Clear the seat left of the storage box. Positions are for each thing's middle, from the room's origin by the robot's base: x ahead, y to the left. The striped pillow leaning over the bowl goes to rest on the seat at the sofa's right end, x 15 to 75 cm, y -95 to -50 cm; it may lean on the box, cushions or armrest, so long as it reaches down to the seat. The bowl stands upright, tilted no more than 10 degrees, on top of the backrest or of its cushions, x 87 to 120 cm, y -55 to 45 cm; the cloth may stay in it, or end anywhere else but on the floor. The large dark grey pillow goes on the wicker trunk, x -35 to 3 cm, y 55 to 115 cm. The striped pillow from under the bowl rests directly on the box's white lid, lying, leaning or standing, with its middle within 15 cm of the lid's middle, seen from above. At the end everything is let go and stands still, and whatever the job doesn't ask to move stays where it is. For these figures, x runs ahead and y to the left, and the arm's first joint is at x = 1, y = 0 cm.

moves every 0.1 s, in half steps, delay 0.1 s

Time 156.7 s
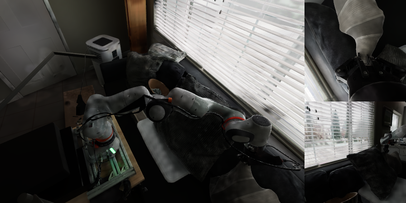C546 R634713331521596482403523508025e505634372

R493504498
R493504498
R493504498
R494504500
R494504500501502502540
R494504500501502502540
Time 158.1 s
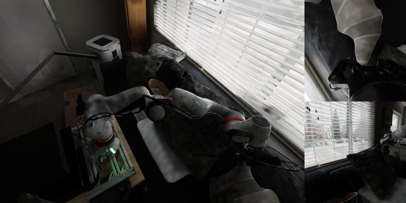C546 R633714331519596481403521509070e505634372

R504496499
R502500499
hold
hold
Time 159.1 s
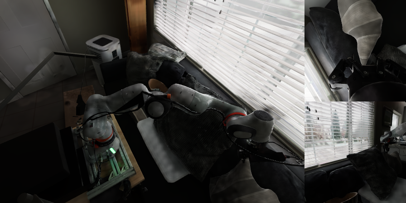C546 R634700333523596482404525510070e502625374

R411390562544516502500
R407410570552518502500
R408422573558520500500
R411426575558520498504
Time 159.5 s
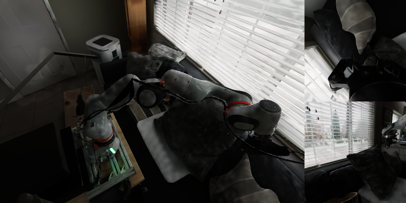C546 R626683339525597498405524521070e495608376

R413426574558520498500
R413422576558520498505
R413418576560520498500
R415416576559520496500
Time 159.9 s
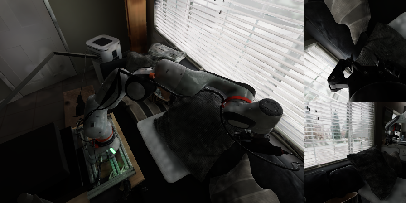C546 R617672347528594518409520535076e486595374

R417414573559520496500
R418412571557520496500
R419412568557518496500
R421410566557518496500
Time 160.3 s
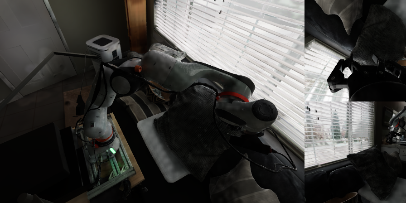C546 R608659356534586537413513548076e475584372

R422410563559520494500
R440434546545514496500
R456460529531508498500
R471480516519504501500
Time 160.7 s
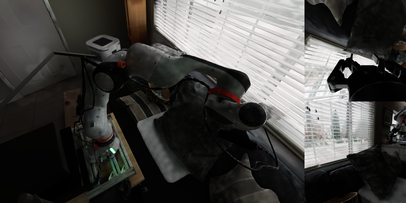C546 R600649362539577551417506555076e465578370

R484492511513504503500
R491496507511504501500
R495496504511502501500
R496494501508502500500
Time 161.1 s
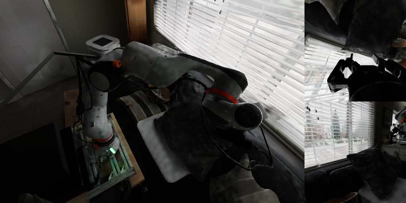C546 R599649364539575553418503557076e463576370

R496492499
R498494499
R499496502
hold
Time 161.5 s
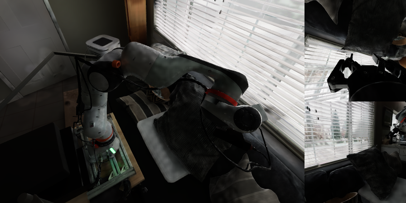C546 R599648363540574555418502557076e462576369

hold
hold
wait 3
R488496524498504499500
R474490549496508499500
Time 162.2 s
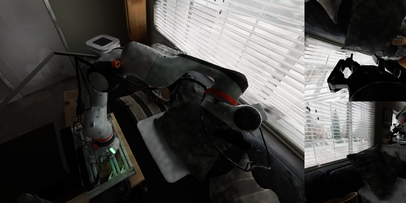C546 R598648364539574555418501557076e461575369

R462484573494512500500
R464484564492512500500
R456482566489512499500
R453484563489514499500
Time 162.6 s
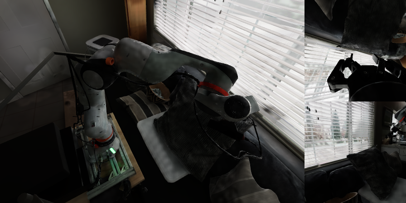C546 R595645375541574553420502560076e454573370

R449484568487516499500
R455488554489512499500
R456486558489512499500
R454486559489514499500
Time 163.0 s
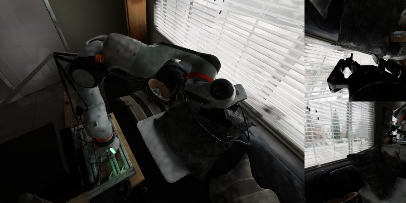C546 R589643385544576549423504563076e444569370

R454484565489516499500
R461486554491514498500
R462484556491514496500
R460484557491516496500
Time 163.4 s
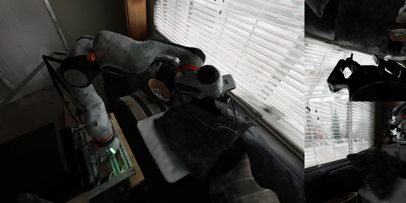C546 R583641396546577544426506567076e437568369

R458482566491516496500
R466484555493512496500
R466482557493514496500
R466482557491514496500
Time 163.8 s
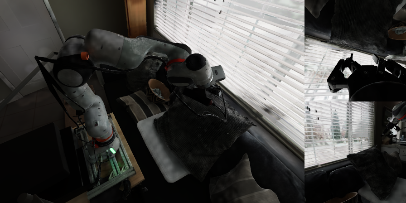C546 R577639406548578539430508571076e430567369

R463480567491516496500
R471484552493514496500
R471482552492514494500
R470482550492516494500
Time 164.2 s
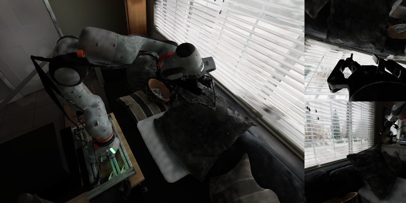C546 R571636417550580534434510574076e426567369

R467478559490516494500
R474482549492514494500
R475480551494514493500
R473478553494514493500
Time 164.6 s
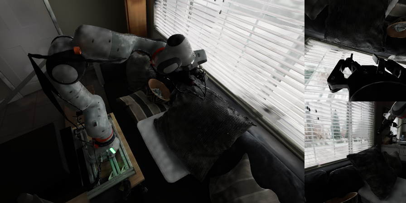C546 R565634427552581528438513577076e422567371

R472476562492516494500
R477480550494514493500
R475480553493514496500
R473478553493514496500
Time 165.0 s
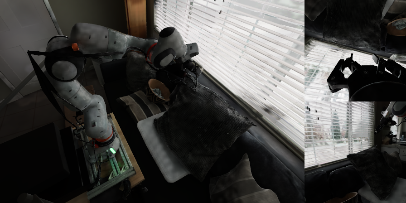C546 R560632437555580524442516580076e419567374

R470476562491516498500
R477474552493514498500
R478470556493514498500
R481470557493514498500
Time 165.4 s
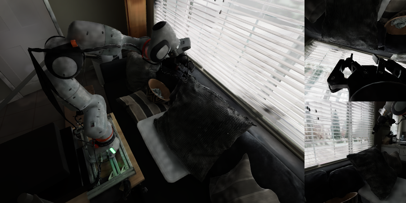C546 R553631447556581518447518583076e416567376

R478468569493516496500
R485470556493514496500
R486476562492514494500
R490480567492514492500
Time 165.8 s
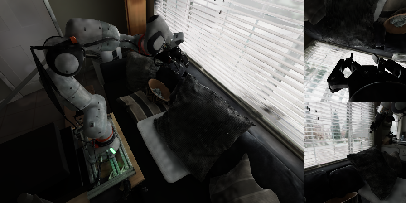C546 R547629457558581512451522585076e415568379

R487484580491516490500
R495486570494512493500
R500494575495512489500
R507502577494512485500
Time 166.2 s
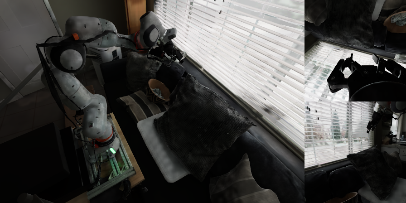C546 R542628466561579505457528586076e416568382

R506510588490514480500
R507508577494510485500
R511518578495510481505
R520524578493508475505
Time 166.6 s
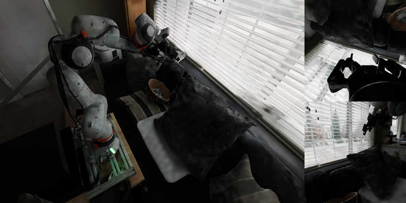C546 R539632476568573497465537586077e422568386

R521536583492508471500
R522550587491506469500
R528558586493506469500
R531558581496504472500
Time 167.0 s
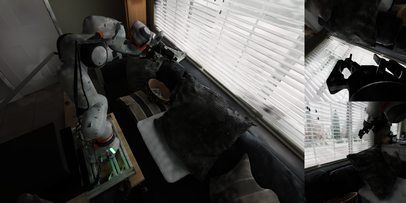C546 R539639483580559488476551583081e434570390

R534568578496502470500
R536576575493502469500
R532574570494500471500
R531582568494500471500
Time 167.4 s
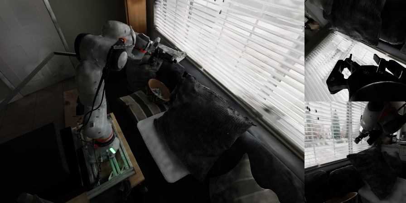C546 R542648490588544483486559579081e449575395

R535586565491500467500
R533578559491500469500
R532586562491500467500
R532590562490498465500
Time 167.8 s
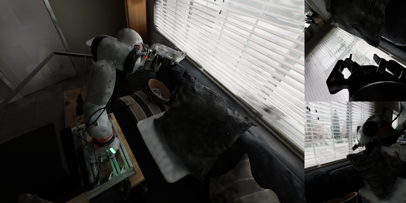C546 R545659494594528481496566575081e460583404

R529582560491498467500
R527588561490498465505
R527590561488500464505
R526584557490500465500
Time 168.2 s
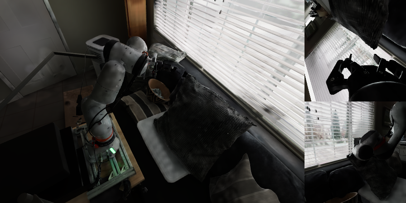C546 R549670499597511480507571570086e467595415

R525590559488498464500
R525588559488498464500
R522584556490498465500
R515564548494498472500
